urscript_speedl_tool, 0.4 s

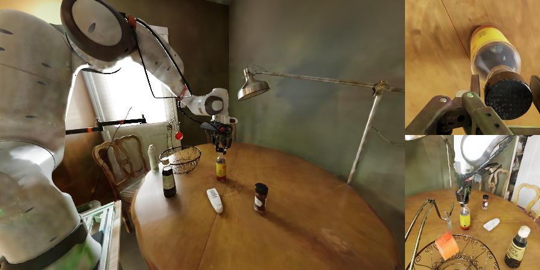R 93 281 620, 0 100 0, -65 0 76, 52. Camera 466, -2 27 96, 100 6 0

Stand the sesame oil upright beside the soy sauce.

speedl(in_tool([0.001, 0.000, 0.000, 0.00, 0.00, 0.00]), a=5)
rq_move(255)
